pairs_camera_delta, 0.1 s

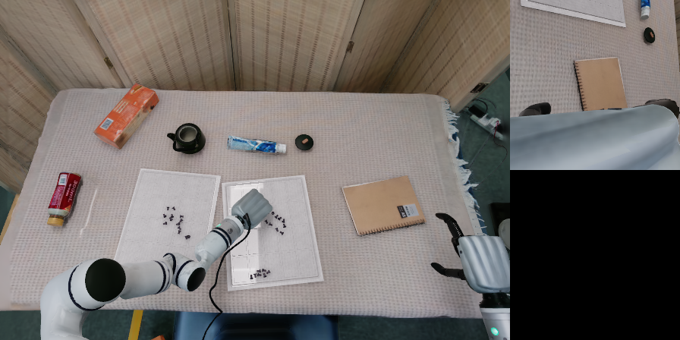R 413 161 666, -42 -11 90, 2 -99 -11, 103, tips -17 69 145, -20 159 147, -29 79 93, -42 84 75, -56 85 63. L 4 143 884, 15 51 85, 69 -67 28, 12, tips 5 99 112, 25 115 141, 24 81 82, 39 86 72, 57 83 68. Camera 875, -2 -42 -91

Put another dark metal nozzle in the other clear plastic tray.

R: thumb thumb_x=+0 thumb_y=+0 thumb_z=+0 middle middle_x=+0 middle_y=+0 middle_z=+0 | L: position x=-9 y=-11 z=-21 rotation rx=+0.4 ry=+0.0 rz=+0.1 grip=+12 thumb thumb_x=+0 thumb_y=-1 thumb_z=+1 index index_x=+0 index_y=+2 index_z=+1 ring ring_x=+0 ring_y=+0 ring_z=+0 little little_x=+0 little_y=+0 little_z=+0
